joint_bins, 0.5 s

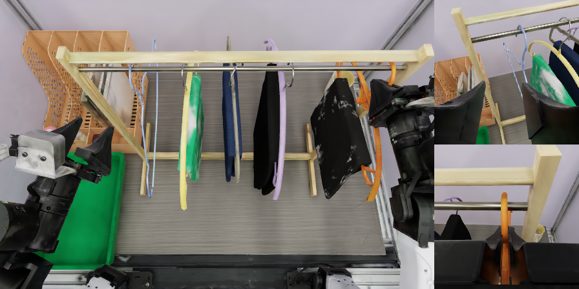R joints -3 74 98 -22 -5 3, 389 -306 515, 100 5 4, 5 -100 -4, 6. L joints -24 61 98 -32 -10 7, 287 217 539, 97 -25 6, -24 -97 -10, 49. Camera 85 3 970, 37 0 -93, 0 -100 0

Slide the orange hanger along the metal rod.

152 133 141 120 153 127 0 128 128 128 128 128 128 142
